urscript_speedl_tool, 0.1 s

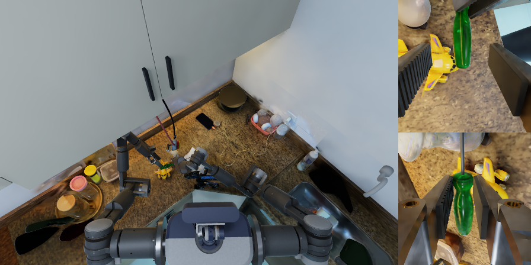R -158 1232 538, -38 83 40, 32 52 -79, 19. L -232 1203 540, 50 84 -19, 30 -37 -88, 52. Camera 1383, 0 85 53, 100 0 0

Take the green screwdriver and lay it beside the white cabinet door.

speedl(in_tool([0.000, 0.000, 0.000, 0.00, 0.00, 0.00]), a=5) # right
rq_move(255) # right
speedl(in_tool([-0.019, -0.002, 0.087, 0.00, 0.00, 0.00]), a=5) # left
rq_move(72) # left
